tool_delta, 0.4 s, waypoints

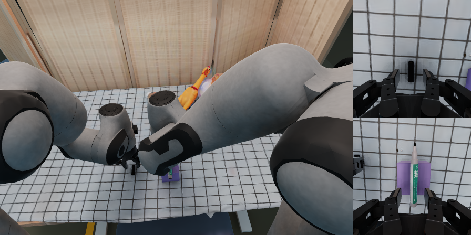R -54 706 405, -1 100 0, 100 1 9, 40. L -210 781 439, 0 100 0, 100 0 10, 40. Camera 826, -3 75 66, 100 3 0

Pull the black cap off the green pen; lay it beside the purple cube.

R500512449499501501499 L495490430499500501501
